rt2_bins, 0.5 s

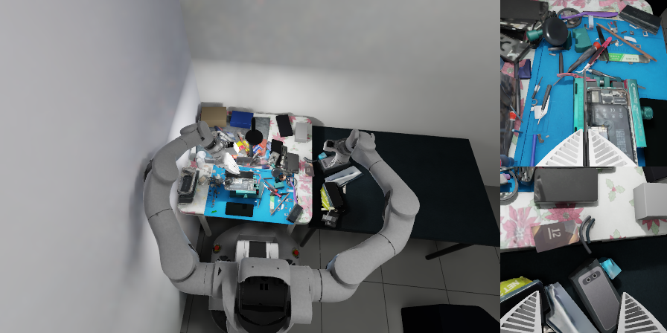R 662 -357 157, 31 6 -95, 94 -17 29, 80. L 566 125 134, -10 -47 -88, -99 0 11, 2. Camera -100 38 1399, 48 2 -87, 5 -100 1

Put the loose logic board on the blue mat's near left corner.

0 128 128 128 128 128 128 82 128 129 129 128 128 128 212
